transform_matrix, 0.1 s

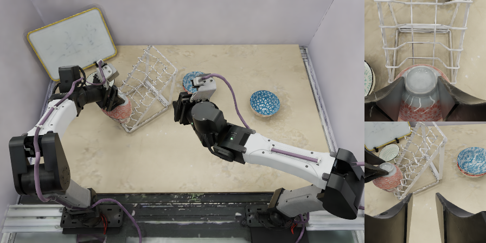R 291 11 262, 90 37 -23, 31 -91 -26, 33. L 392 238 148, 56 -66 -49, -76 -65 1, 49. Camera -165 15 963, 48 -1 -87, 0 -100 1
right matrix: 0.305 0.310 0.901 0.291 -0.167 -0.913 0.371 0.011 0.938 -0.264 -0.227 0.262; gripper: 0.033
left matrix: 0.324 -0.760 0.563 0.392 -0.371 -0.650 -0.664 0.238 0.870 0.006 -0.492 0.148; gripper: 0.049

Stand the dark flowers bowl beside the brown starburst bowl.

right matrix: 0.306 0.309 0.901 0.291 -0.165 -0.914 0.370 0.011 0.938 -0.262 -0.228 0.262; gripper: 0.034
left matrix: 0.369 -0.760 0.535 0.395 -0.422 -0.649 -0.632 0.234 0.828 0.008 -0.561 0.144; gripper: 0.007
